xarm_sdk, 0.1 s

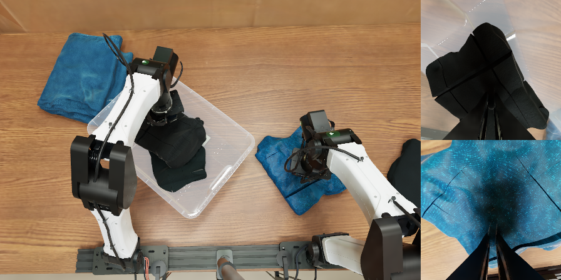R 223 -227 57, 0 -2 -100, -25 -97 2, 9. L 376 152 95, 0 -1 -100, 33 -94 1, 9. Camera 30 35 898, 33 -1 -94, -3 -100 0
right.set_servo_cartesian([223.0, -227.3, 57.3, 179.1, 0.0, -14.6])
right.set_gripper_position(85)
left.set_servo_cartesian([375.7, 152.0, 94.6, 179.5, 0.3, 19.5])
left.set_gripper_position(84)

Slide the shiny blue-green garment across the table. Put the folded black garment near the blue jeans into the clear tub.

right.set_servo_cartesian([213.0, -223.2, 57.4, 179.8, 0.9, -14.3])
right.set_gripper_position(255)
left.set_servo_cartesian([379.5, 157.2, 82.8, 180.7, 1.0, 20.4])
left.set_gripper_position(258)
